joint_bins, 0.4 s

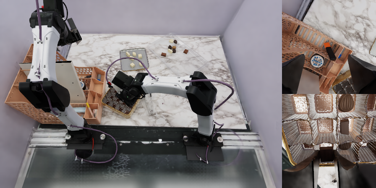R joints 66 112 84 -39 2 2, 180 83 66, 18 36 -92, 89 -46 0, 25. L joints 4 94 110 -68 -16 -20, 373 377 293, 55 33 -77, 52 -86 0, 86. Camera -189 15 839, 48 1 -88, 2 -100 0

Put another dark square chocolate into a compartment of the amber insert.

128 128 128 128 129 130 118 128 128 128 128 128 128 253
